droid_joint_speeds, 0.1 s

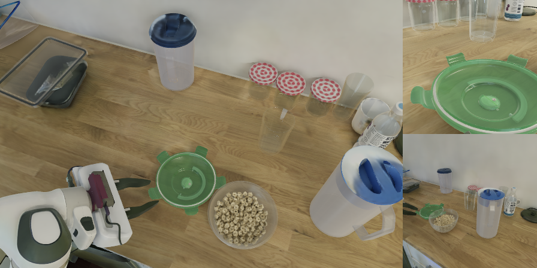R joints -38 -59 98 -145 -1 139 146, 390 249 45, 61 -59 -54, -69 -72 1, 56. Camera 144 13 806, 51 19 -84, 35 -94 0

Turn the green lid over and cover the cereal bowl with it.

[-0.15, -0.10, 0.14, 0.00, -0.01, 0.12, 0.05, 0.40]
